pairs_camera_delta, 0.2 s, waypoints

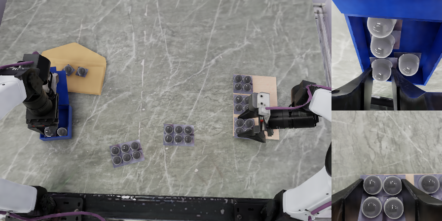R 224 45 835, -87 10 48, 9 -93 35, 50. L -342 54 820, -15 35 93, 99 -3 17, 23. Camera 833, 1 -33 -94

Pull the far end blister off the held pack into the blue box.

R: position x=+2 y=-1 z=+8 rotation rx=+0.9 ry=+0.4 rz=-0.3 grip=-5 | L: position x=+1 y=+2 z=+9 rotation rx=-0.2 ry=+0.0 rz=+0.0 grip=-7
